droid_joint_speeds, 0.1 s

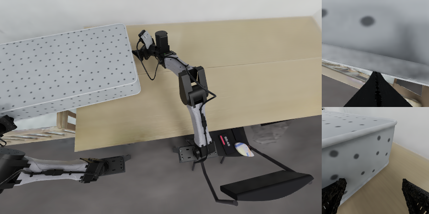R joints 13 146 113 8 -35 -14, 631 6 89, 59 73 -34, 77 -63 0, 94. L joints 65 116 79 -21 29 37, 282 646 62, 64 21 -74, 31 -95 0, 0. Camera 53 -5 711, 29 -11 -95, -14 -99 7

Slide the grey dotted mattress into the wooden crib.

[0.07, 0.08, 0.15, -0.10, 0.06, -0.01, 0.00, 0.00, 0.00, 0.00, 0.00, -0.01, 0.00, 1.00]
